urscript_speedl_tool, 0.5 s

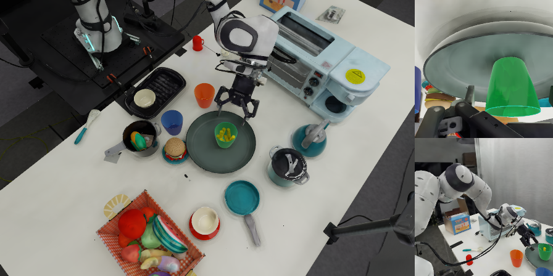R 84 806 478, -32 73 -61, 90 2 -44, 87. Camera 880, 1 89 45, 100 -1 0

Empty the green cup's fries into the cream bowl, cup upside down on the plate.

speedl(in_tool([0.000, -0.002, 0.000, -0.01, 0.00, 0.01]), a=5)
rq_move(0)
